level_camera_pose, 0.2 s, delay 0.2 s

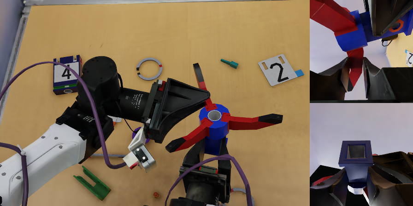R 47 625 224, 28 20 94, -96 11 26, 31. L 24 588 282, 96 4 -26, -3 100 2, 24. Camera 854, -9 90 43, 99 10 0
R512656306528520594404511526031 L506647320596504474497600502024

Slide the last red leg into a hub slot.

R512655306528519594404511526016 L506647320596504473496600502042
